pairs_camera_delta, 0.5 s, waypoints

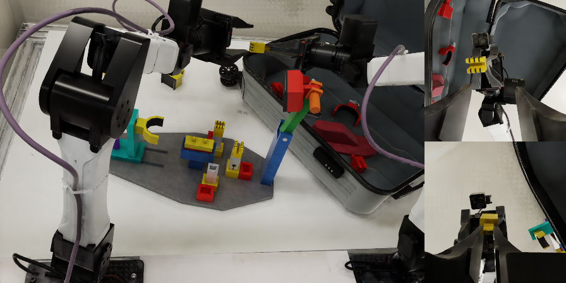R 140 -218 889, -87 -28 41, -11 91 39, 12. L 69 -228 840, 62 -29 73, 12 -88 -45, 51. Camera 710, 13 -64 -76

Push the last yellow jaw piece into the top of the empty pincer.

R: position x=-1 y=-19 z=-11 rotation rx=+3.6 ry=-0.5 rz=+1.2 grip=-12 | L: rotation rx=-0.1 ry=-0.1 rz=+0.0 grip=+1
